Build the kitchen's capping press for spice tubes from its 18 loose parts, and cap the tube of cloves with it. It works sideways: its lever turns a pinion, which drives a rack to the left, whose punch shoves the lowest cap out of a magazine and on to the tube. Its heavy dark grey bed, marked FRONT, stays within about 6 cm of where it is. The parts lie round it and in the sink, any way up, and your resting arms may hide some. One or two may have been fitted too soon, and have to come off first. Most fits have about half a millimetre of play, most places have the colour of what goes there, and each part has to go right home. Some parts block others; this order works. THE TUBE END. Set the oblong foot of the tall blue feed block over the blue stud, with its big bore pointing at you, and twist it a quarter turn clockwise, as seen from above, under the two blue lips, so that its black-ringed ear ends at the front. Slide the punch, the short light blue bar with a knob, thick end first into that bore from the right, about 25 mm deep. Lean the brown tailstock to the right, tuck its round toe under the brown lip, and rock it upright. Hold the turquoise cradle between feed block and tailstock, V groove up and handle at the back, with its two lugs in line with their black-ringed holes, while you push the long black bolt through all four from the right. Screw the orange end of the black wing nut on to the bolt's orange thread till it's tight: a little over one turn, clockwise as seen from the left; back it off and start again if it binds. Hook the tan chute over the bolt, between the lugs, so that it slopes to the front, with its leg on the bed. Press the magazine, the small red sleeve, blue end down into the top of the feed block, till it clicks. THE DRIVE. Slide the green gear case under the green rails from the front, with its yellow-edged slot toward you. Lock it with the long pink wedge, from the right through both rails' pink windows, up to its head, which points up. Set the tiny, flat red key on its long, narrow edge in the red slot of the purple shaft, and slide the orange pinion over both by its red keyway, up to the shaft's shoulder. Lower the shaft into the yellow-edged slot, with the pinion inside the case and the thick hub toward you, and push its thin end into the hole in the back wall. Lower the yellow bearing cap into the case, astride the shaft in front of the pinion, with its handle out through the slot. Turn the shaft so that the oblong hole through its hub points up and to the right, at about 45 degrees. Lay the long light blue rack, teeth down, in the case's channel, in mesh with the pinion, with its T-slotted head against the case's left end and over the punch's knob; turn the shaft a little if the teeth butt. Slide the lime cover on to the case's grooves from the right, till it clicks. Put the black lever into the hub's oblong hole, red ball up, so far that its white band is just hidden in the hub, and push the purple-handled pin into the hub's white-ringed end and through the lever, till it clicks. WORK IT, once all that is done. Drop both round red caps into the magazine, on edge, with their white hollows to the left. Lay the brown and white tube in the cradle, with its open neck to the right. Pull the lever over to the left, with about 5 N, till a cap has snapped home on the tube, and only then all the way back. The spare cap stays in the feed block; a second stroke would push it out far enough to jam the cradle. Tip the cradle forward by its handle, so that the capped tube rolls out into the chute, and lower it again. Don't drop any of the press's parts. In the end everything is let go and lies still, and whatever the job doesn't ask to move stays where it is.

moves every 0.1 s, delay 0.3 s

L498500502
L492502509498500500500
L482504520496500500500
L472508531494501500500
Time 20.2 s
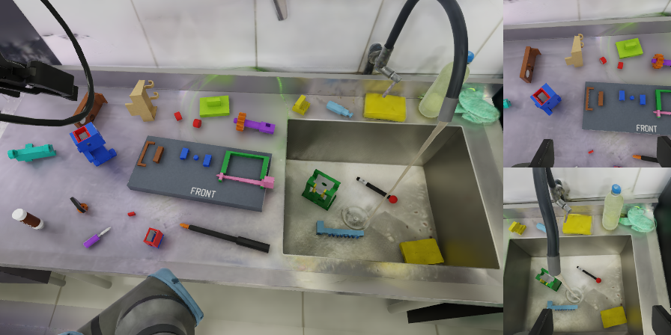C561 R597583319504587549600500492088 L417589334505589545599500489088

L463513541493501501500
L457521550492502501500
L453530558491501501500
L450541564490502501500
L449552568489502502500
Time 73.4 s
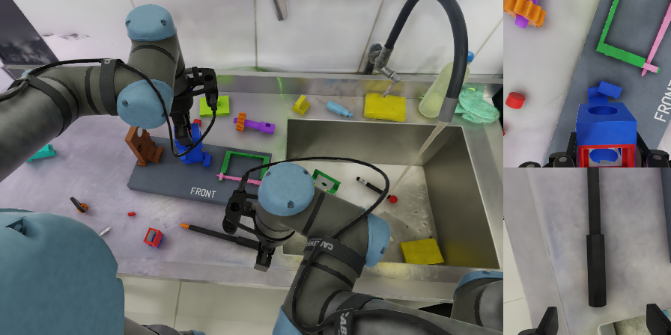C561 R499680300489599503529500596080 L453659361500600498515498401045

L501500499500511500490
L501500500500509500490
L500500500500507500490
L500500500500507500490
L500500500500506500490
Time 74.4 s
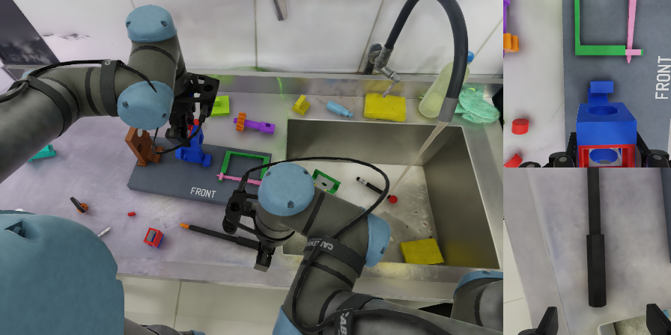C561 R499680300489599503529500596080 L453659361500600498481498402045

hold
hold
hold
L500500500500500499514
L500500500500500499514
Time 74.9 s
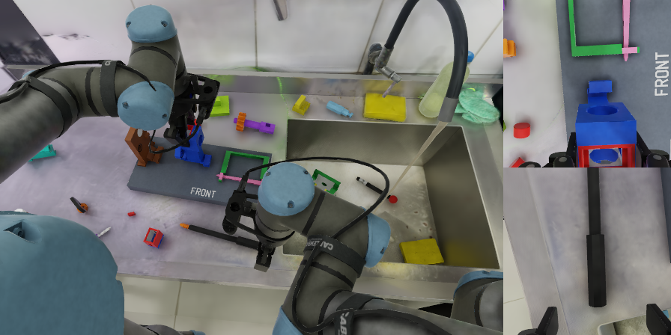C561 R499680300489599503529500596080 L453659361500600498478498402045

L500500500500500500514
L500500499500500500510
hold
hold
hold
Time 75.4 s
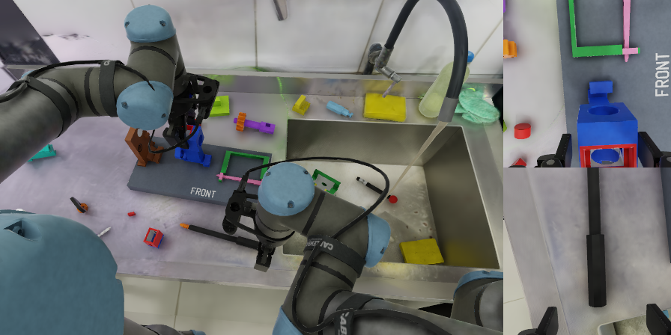C561 R499680300489599503529500596080 L453659361500600498478498402059

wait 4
L500496500
L500492500
L500487500
L500484501
L500486501
L500488501
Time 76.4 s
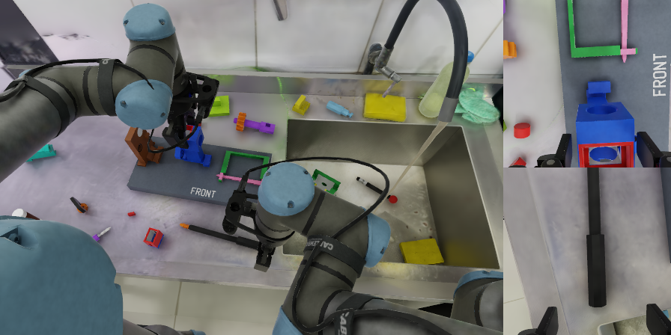C561 R499680300489599503529500596080 L453658361500600498478498402059

L500490501
L500492501
L500496501
hold
hold
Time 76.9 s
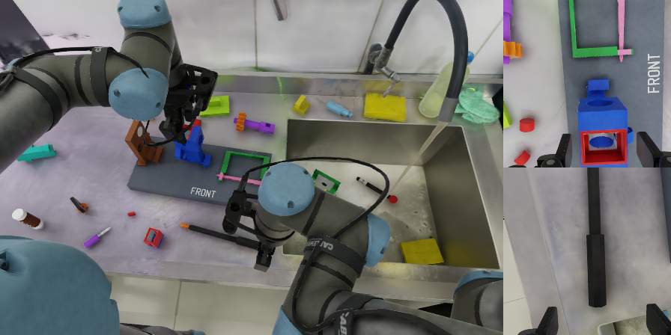C561 R499680300489599503529500596080 L453653361500600498478498402059

hold
L491499503500501501500
L466497508499502501500
L436494512497504502500
L416493512496505501500
L418493508496505501500
L440495503498503501500
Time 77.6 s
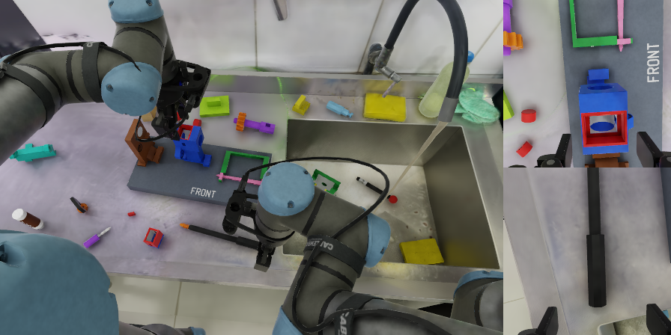C561 R499680300489599503529500596080 L443651363499600497476497403059

L471498500
L493500500
hold
hold
hold
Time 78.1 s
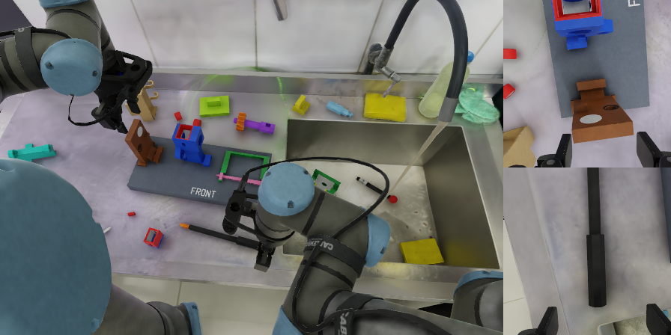C561 R499680300489599503529500596080 L420649365498600494472494404059

L498501502499501500500
L490501507497503500500
L477502514495507500500
L463504521493510500500
L452506526491513500500
L442509529488515499500
L433513529486518497500
L425518528485519495500
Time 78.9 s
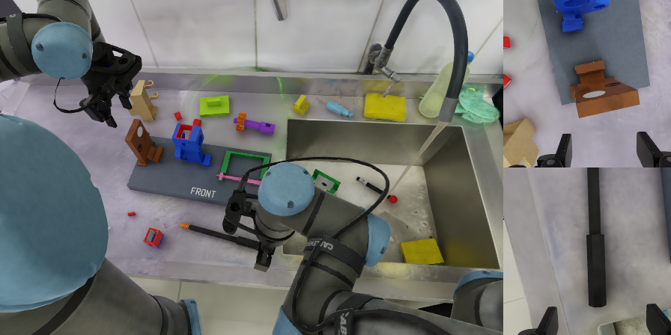C561 R499680300489599503529500596080 L409650372496599487461486409059

L420523525485520494500
L416526520485521492500
L416530514484521490500
L417533507485521488500
L421535502486519487500
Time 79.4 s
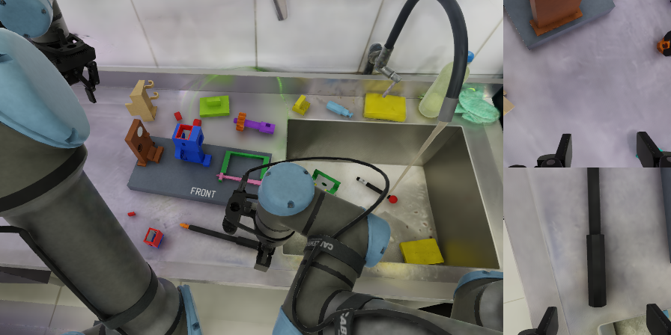C561 R499680300489599503529500596080 L375657385496594466435472429059

L426536496487518486500
L434534493488516487500
L444531489490514487500
L454527488492512489500
L466521490494508491500
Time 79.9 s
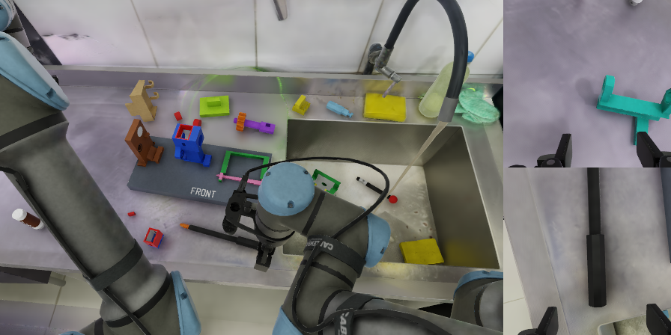C561 R499680300489599503529500596080 L340672386501585447412475459059

L479514493497505495500
L491507497499502497500
L498502498
hold
hold
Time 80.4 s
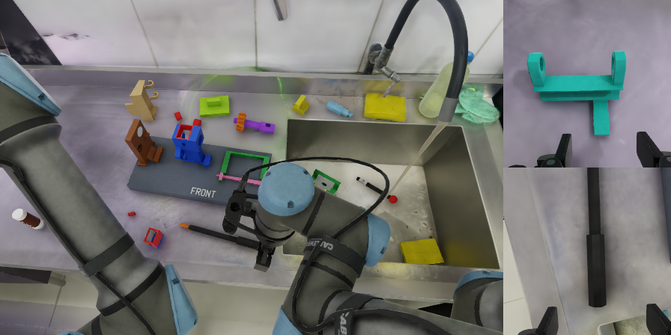C561 R499680300489599503529500596080 L326680382504580440406483472059

hold
L500506496500500500465
L501510492500500500465
L501508493500500500466
L500506494500500500482
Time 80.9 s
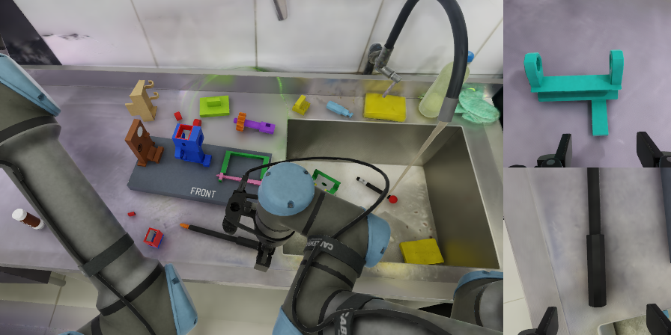C561 R499680300489599503529500596080 L326680382504580440405483472059

L500507494
L500510492
L500508493
L500505495
L500505496
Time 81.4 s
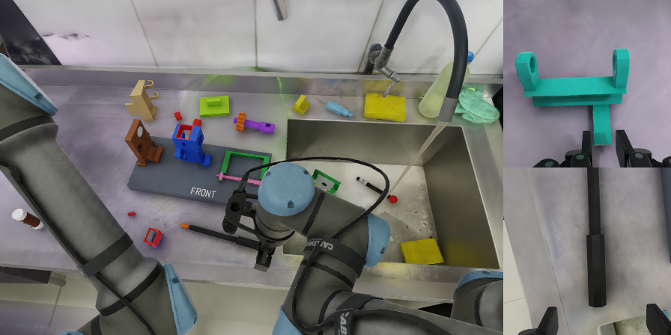C561 R499680300489599503529500596080 L327685378504580440405484472024

L500505496
L499504496
L499502497
L499501498
L500501499
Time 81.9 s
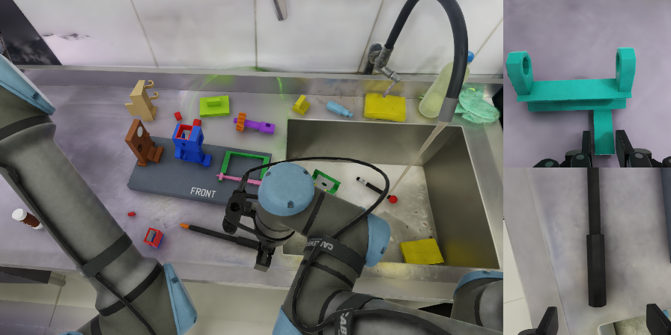C561 R499680300489599503529500596080 L327688376504580440405484472024

L500501499
L500500499500500501476
L500500499500500501476
L500499500500500500477
L500499501500500500483
